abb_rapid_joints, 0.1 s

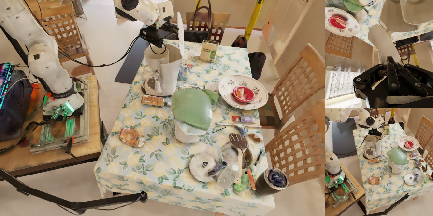R joints 6 -9 -5 -132 68 156 -86, 625 42 470, 66 41 -63, -52 85 0, 0. Camera 343 -814 932, 16 62 -77, 97 -24 1
MoveAbsJ [5.9,-8.8,-4.6,-132.2,68.3,156.0,-86.1], vmax, fine, tool0;
g_MoveTo 0.4;

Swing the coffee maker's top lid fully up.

MoveAbsJ [5.1,-3.5,-4.8,-127.0,66.3,156.2,-84.1], vmax, fine, tool0;
g_MoveTo 0.0;
